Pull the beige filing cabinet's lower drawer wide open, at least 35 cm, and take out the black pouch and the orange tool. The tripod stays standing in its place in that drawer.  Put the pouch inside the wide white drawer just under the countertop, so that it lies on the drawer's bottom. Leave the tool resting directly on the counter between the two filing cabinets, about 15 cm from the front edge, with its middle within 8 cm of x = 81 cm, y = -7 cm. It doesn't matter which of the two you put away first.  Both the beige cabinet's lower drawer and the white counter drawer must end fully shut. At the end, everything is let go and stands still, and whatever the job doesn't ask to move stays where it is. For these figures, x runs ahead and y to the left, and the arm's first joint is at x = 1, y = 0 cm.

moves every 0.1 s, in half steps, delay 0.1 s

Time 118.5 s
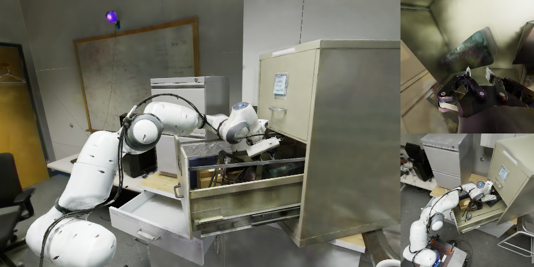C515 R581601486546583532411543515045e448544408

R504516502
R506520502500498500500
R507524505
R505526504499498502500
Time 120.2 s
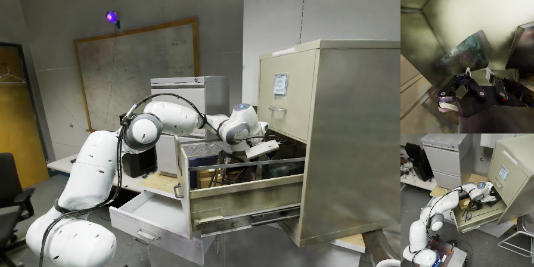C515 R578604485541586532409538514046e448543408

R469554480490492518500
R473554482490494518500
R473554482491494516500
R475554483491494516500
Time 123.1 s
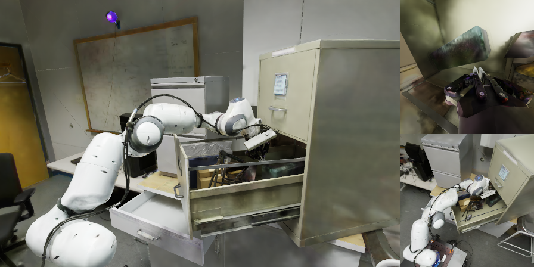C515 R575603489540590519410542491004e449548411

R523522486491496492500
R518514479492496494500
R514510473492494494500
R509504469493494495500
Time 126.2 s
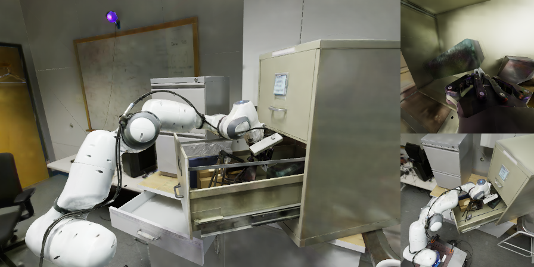C515 R575606475537592514409539482001e447542407

hold
R500488504503506499500
R500476506504510500500
R500464511509520499500
R500454515513530499500
R502466520516542498514
R502480525516548498506
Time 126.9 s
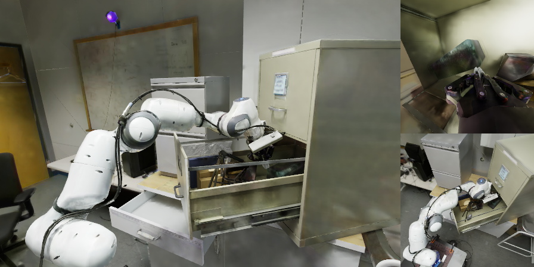C515 R576602475538591515408539491002e447542406

R502496527516554498509
R505504530516556498500
R511508531515556495509
R515508532515556495500
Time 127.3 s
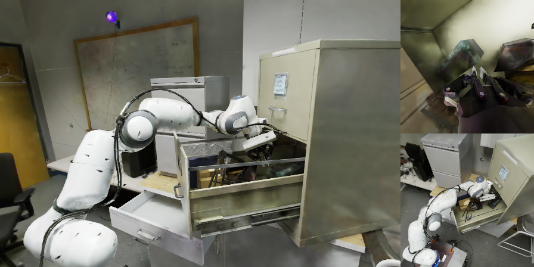C515 R575600476540591514408538513013e445542407

R518506534516556494508
R517506536516558494505
R517504536516556494508
R516504535518556494505
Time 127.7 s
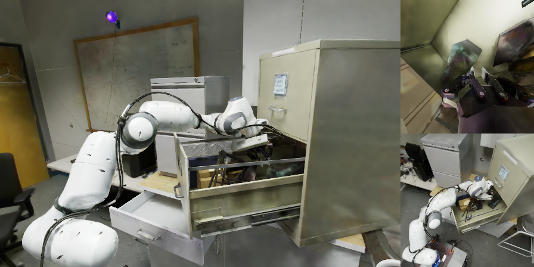C515 R576602478543590509417536542023e445545411

R518500525525552498508
R520496515531550498500
R523490503537544500507
R525484493542540498500
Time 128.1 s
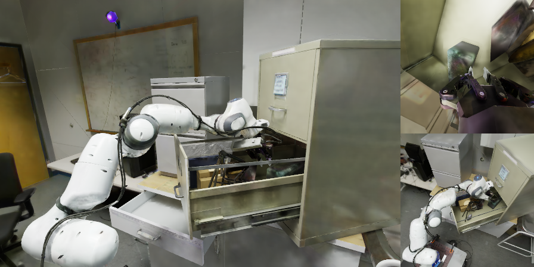C515 R578602479545589508430530564032e445547414

R525484487546538500507
R519486480548538501500
R514482478551536502506
R511480479551536502500
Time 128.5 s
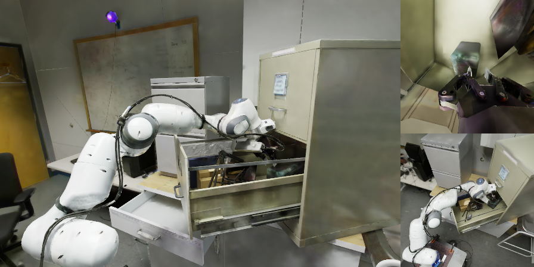C515 R583600476547587516443516580039e445546412

R509480478552536505506
R508480477552536505500
R509482478550536504507
R510484476550534504500
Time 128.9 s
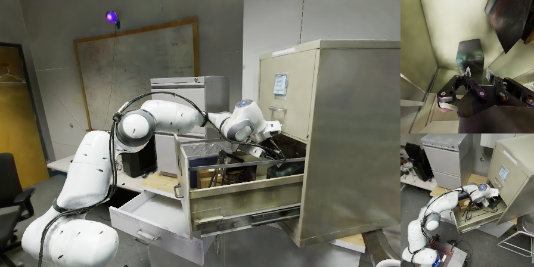C515 R586597470549582527457496590047e444542408

R515492480543534505500
R521500481538534507500
R529506484531532509500
R531508487527532509500
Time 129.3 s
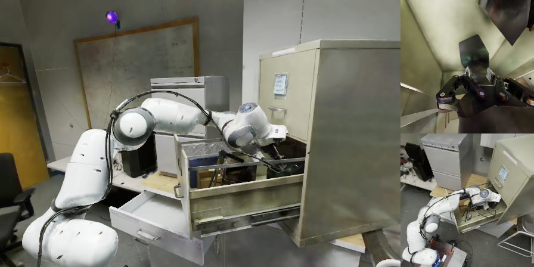C515 R588597466552579534469480593050e444539405

R526506494521524507500
R529508499518522503500
R529510504516520503500
R530510506514520502500
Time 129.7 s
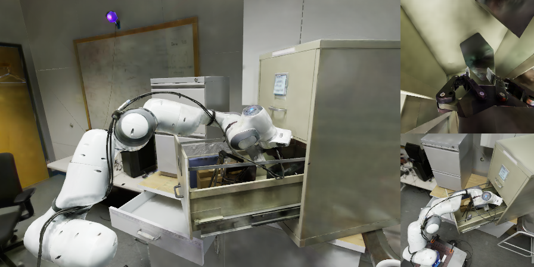C515 R591598462551578535482470594050e446540404

R528512510511516500500
R527514514509512499500
R526516515508510497500
R526516515506508496500
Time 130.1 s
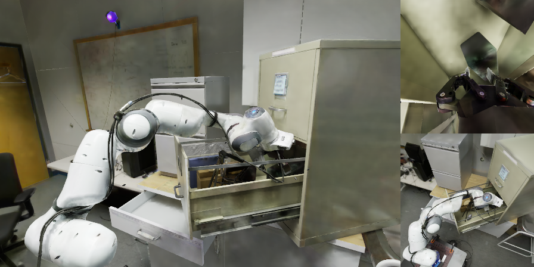C515 R593600461551578536486467593050e447540404

R526514515506508496500
R523508516504508495500
R522502516504506495500
R520500515504506495500
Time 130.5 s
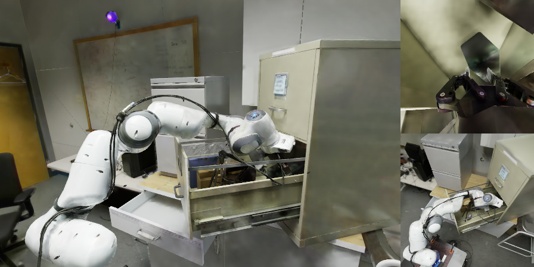C515 R593602461551578535487466593050e448542405

R520498515506506496500
R519498512506506496500
R517500511503506497500
R512502507
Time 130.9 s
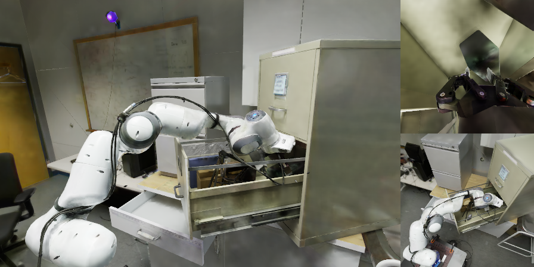C515 R594602462552577536488465593050e449542406

R507500505
R503500503
hold
R499496497
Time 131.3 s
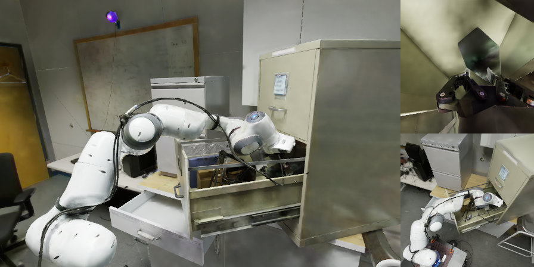C515 R596603463554577535489465593050e449544407

R497496497
R497498497
R496500498
R496500498
R492500503
R487500505
R477500512500496504500
R469500517501492507500
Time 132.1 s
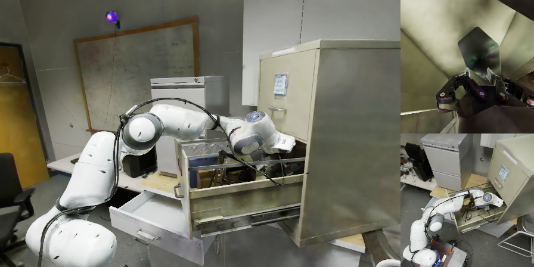C515 R596602463554577535489465593050e450544407

R459500520500490511500
R450500525501488513500
R444500529500484515500
R443500528500484515500
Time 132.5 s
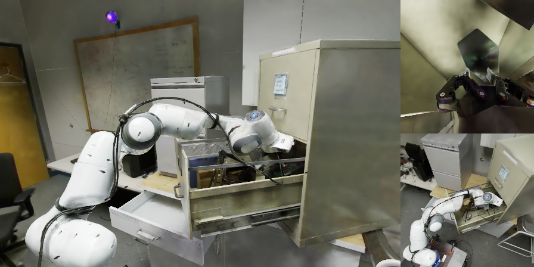C515 R594602465551578537488464593050e449543407

R443500528500482515500
R443500526500480515500
R443500528500480515500
R444500529500480515500
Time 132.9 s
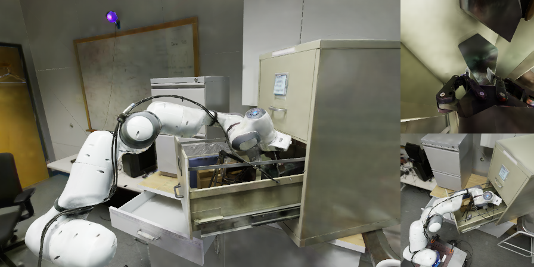C515 R589603469544580540486462591050e448542406

R444500529501478513500
R447500528499478513500
R449500528499478513500
R452498525501478513500
